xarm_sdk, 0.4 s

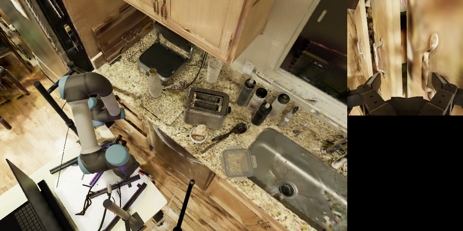R 300 431 -135, 57 1 -82, 82 0 57, 85. Camera -110 -497 1435, 35 30 -89, 65 -76 0
arm.set_servo_cartesian([300.1, 430.9, -134.9, 145.0, -0.6, 90.2])
arm.set_gripper_position(849)

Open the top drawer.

arm.set_servo_cartesian([303.3, 432.8, -139.3, 145.5, -0.2, 90.2])
